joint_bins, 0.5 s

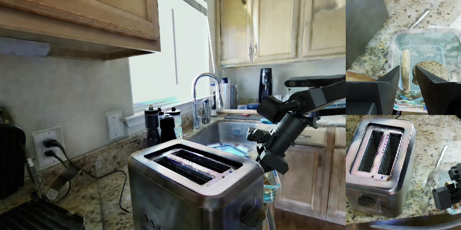R joints -32 120 97 -43 -24 -38, 451 -204 87, 53 14 -84, 20 -98 -4, 27. Camera 376 365 367, 52 -84 -18, -85 -52 -6

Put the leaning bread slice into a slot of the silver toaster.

128 129 130 127 128 128 28
